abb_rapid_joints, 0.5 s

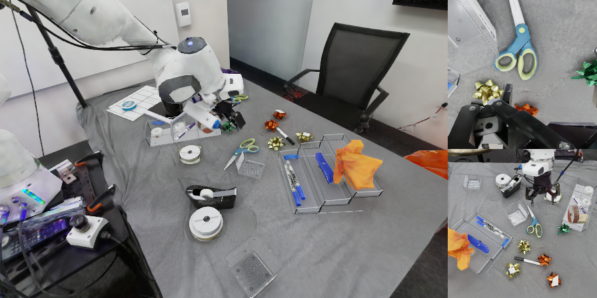R joints -48 33 30 -118 -3 167 -29, 649 -186 138, 39 10 -92, -11 99 6, 88. Camera 263 -724 617, 40 62 -67, 81 -58 -6
MoveAbsJ [-48.1,32.6,29.8,-118.4,-3.3,166.5,-29.2], vmax, fine, tool0;
g_MoveTo 88.2;

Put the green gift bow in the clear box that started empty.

MoveAbsJ [-16.4,44.8,9.3,-88.5,-6.0,133.9,14.3], vmax, fine, tool0;
